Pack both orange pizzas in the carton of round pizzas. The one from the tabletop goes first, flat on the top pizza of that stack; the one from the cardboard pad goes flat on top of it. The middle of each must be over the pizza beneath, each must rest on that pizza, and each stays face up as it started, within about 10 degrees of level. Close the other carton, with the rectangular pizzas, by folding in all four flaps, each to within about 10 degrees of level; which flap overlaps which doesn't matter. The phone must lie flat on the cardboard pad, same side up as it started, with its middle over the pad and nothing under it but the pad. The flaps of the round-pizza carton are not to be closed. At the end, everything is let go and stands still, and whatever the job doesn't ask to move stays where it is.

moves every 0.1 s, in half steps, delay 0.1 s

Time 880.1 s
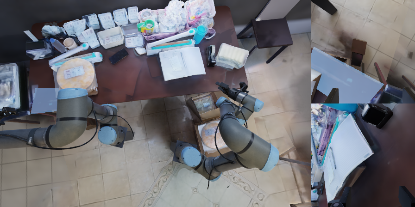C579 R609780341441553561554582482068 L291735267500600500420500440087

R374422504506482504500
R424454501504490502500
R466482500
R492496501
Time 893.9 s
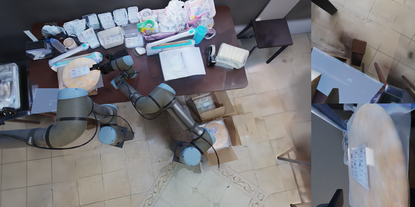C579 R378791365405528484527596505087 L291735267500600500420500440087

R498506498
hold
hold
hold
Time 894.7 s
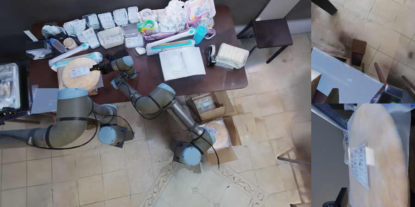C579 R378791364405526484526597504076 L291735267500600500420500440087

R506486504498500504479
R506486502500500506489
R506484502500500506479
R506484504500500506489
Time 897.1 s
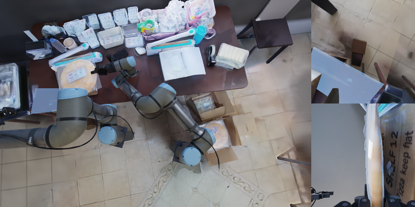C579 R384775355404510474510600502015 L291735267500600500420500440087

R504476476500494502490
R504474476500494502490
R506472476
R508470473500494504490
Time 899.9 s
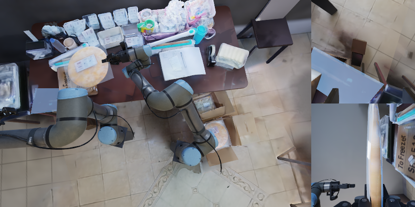C579 R425738371402507483507600502015 L291735267500600500420500440087

R686392586504528498490
R738374585504534498490
R713388573502532498490
R728386548504532498490
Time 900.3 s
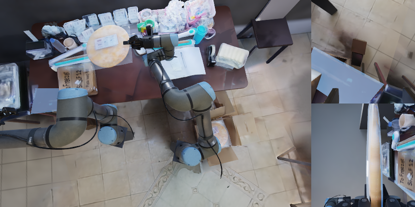C579 R465716386400509504509600503015 L291735267500600500420500440087

R772374529502538496490
R744388522504534496490
R740390489504536496490
R774388456502542496490
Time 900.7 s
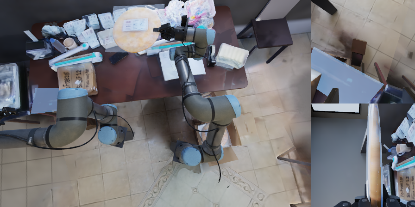C579 R503699390403511522512599502015 L291735267500600500420500440087

R744398460502538496490
R724406428502536496490
R739408390502540496490
R712416400502536496490
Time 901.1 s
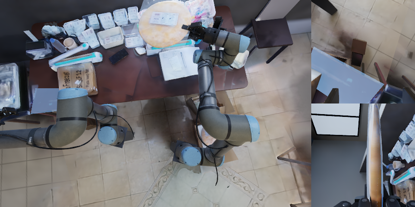C579 R554679377414514549515599499015 L291735267500600500420500440087

R681428378502534496490
R685434346500540496490
R661440361502536496490
R625454356502534496490
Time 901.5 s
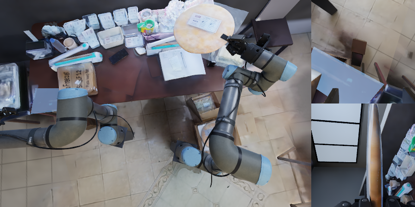C579 R588666352428515568517598496015 L291735267500600500420500440087

R620464334500538496490
R642456272500552494490
R601470287500548494490
R568486303500544494490
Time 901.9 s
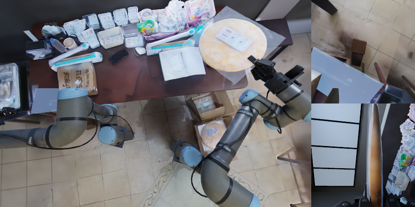C579 R609660318449517584518598491015 L291735267500600500420500440087

R543498327500540496490
R522506350500534496490
R510508377498528498490
R500510404498522498490
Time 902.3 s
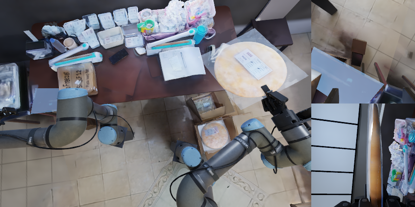C579 R615660290470519594518597486015 L291735267500600500420500440087

R498510430500518498490
R495508458500512498490
R499504482
R500502496
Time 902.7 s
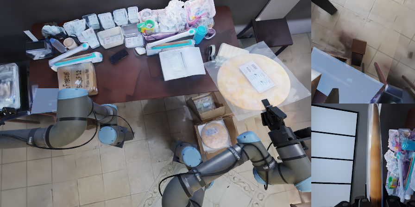C579 R615661280479520596518597484015 L291735267500600500420500440087

hold
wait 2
R508506501
R531520508498502500490
R567544516496504500490
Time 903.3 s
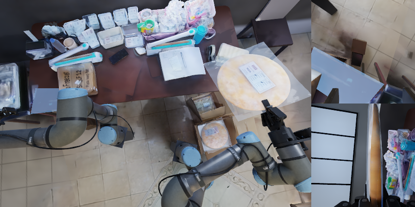C579 R616663281479520596518597484015 L291735267500600500420500440087

R604572521492506499490
R638600523490508497490
R661628518488510497490
R679658509488510499490
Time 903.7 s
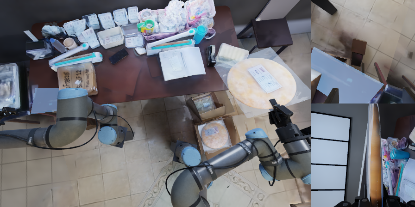C579 R639680285484526595518596477015 L291735267500600500420500440087

R690688492486510499490
R693716476484510499490
R685744454484510499490
R614664465490506501490
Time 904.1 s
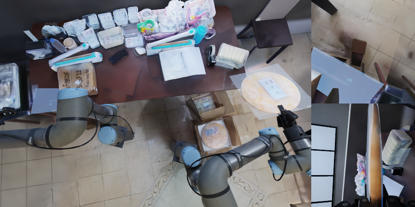C579 R674718281490535593516593466015 L291735267500600500420500440087

R601678449492504501490
R600716431490502501490
R586692438490504503490
R562694430492502503490
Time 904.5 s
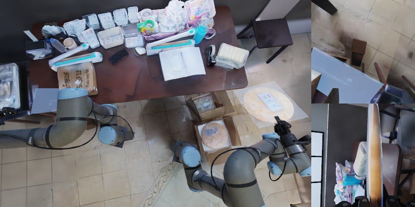C579 R693756270492541591515591460015 L291735267500600500420500440087

R550726411492502505490
R541704421494500504490
R517694421496500504490
R496718408498500504490
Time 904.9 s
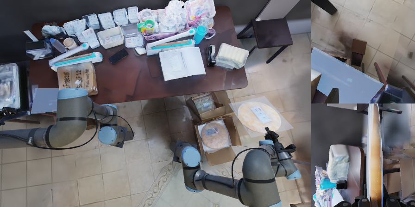C579 R699788257491544590513590458015 L291735267500600500420500440087

R495694418496500504490
R475678425498500504490
R457690421500498504490
R423752395501498508490
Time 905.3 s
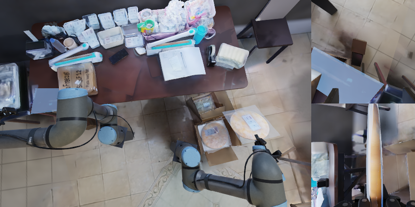C579 R695828240490545589510589456015 L291735267500600500420500440087

R410718414502498506490
R403686428504498506490
R406654444504498506490
R417620459504498506490
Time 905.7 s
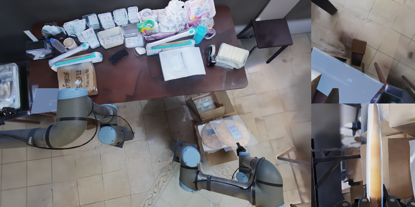C579 R678865226487542590507591458015 L291735267500600500420500440087

R436586474
R461550484504500500490
R482522493
R494506498
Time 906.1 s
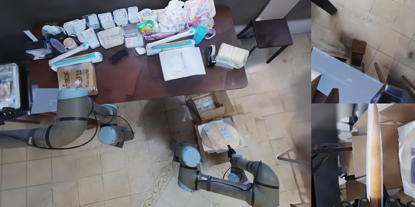C579 R669876222486541590507591460015 L291735267500600500420500440087

hold
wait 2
R500512502
R500524502
R500532502
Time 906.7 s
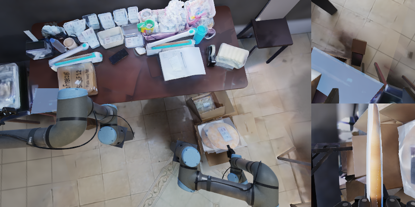C579 R669878222486540590506591460015 L291735267500600500420500440087

R500532504502500502490
R500526504
R500528504
R500528504
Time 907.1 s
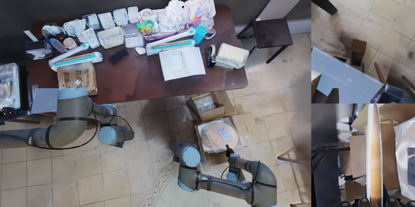C579 R669883222486539591506592461015 L291735267500600500420500440087

R500532504
R500532504502500500490
R500528502
R500528502
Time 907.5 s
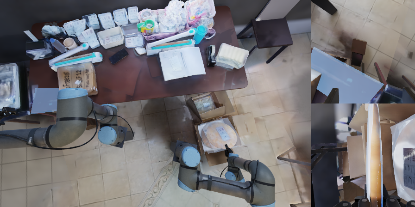C579 R669889223486539591506592462015 L291735267500600500420500440087

R500528502
R500532504502500500490
R500532504
R498528504
